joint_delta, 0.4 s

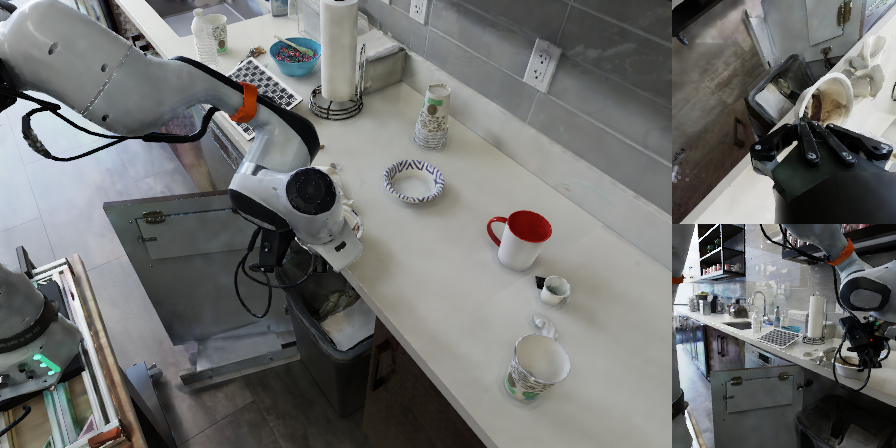R joints -5 16 -21 -121 44 134 -19, 566 -182 69, 26 33 -91, 56 71 42, 4. Camera 249 -712 832, 37 56 -74, 84 -54 1

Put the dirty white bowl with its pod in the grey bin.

R503497495514490485509496
